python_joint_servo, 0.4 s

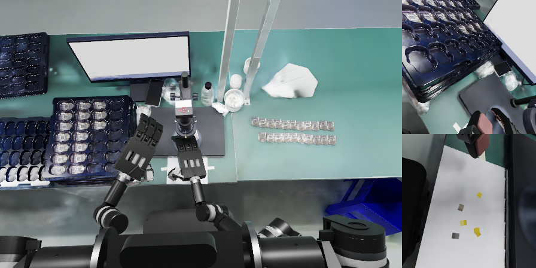R joints 112 -112 -123 -21 47 -40 -28, 419 41 42, 36 89 -28, 69 -45 -56, 117, tips -36 85 167, 68 209 226, 65 237 201, 66 256 168. L joints 94 104 107 107 149 21 73, 425 166 262, 23 -68 -70, -96 -29 -4, 118, tips -31 -92 165, 54 -217 211, 51 -244 186, 49 -262 153. Camera 60 -48 1466, 34 -2 -94, -4 -100 1
right.servo_j([1.958, -1.960, -2.144, -0.370, 0.819, -0.702, -0.487])
right.gripper.move(0.117)
right.move_thumb(-0.036, 0.085, 0.167)
right.move_index(0.068, 0.209, 0.226)
right.move_middle(0.065, 0.237, 0.201)
right.move_ring(0.066, 0.256, 0.168)
left.servo_j([1.647, 1.807, 1.859, 1.862, 2.598, 0.371, 1.276])
left.gripper.move(0.118)
left.move_thumb(-0.031, -0.092, 0.165)
left.move_index(0.054, -0.217, 0.211)
left.move_middle(0.051, -0.244, 0.186)
left.move_ring(0.049, -0.262, 0.153)

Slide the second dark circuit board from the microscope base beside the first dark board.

right.servo_j([1.958, -1.968, -2.112, -0.351, 0.836, -0.744, -0.506])
right.move_ring(0.066, 0.256, 0.169)
left.gripper.move(0.117)
